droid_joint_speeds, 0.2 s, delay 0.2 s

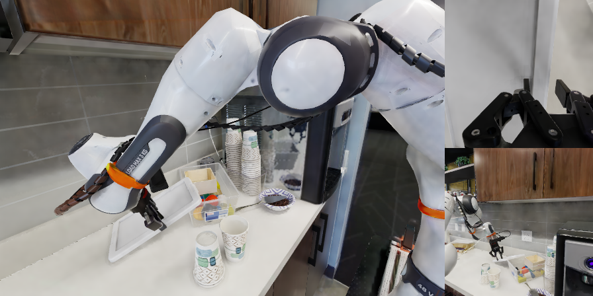R joints 39 46 -15 -86 -16 118 -34, 624 232 97, 2 -46 -89, -94 29 -18, 40. Camera 90 462 527, 68 -66 -33, -71 -71 -4

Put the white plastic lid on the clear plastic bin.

[0.00, 0.00, 0.00, -0.01, 0.00, 0.01, -0.01, 0.55]
